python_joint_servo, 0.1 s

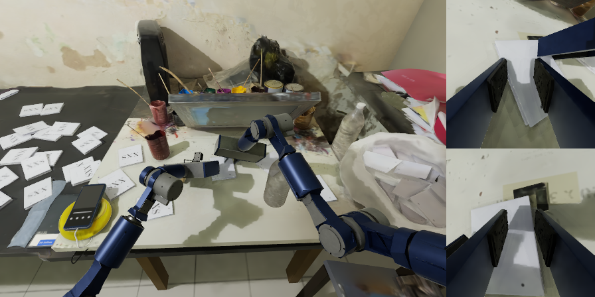R joints -46 110 80 -56 -7 71 24, 692 -33 26, 50 19 -85, -2 -97 -23, 30. L joints -103 -113 121 -89 9 58 -23, 659 35 25, 66 -47 -58, -29 -88 37, 30. Torso joints 415. Base. Camera 115 -3 605, 74 0 -67, 0 -100 0
right.servo_j([-0.800, 1.922, 1.400, -0.983, -0.116, 1.244, 0.423])
right.gripper.move(0.030)
left.servo_j([-1.796, -1.969, 2.114, -1.558, 0.161, 1.007, -0.402])
left.gripper.move(0.030)
torso.move(0.415)
base.move(0.000, 0.000, 0.000)

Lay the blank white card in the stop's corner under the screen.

right.servo_j([-0.800, 1.920, 1.402, -0.977, -0.113, 1.239, 0.422])
right.gripper.move(0.028)
left.servo_j([-1.797, -1.972, 2.113, -1.549, 0.165, 1.004, -0.407])
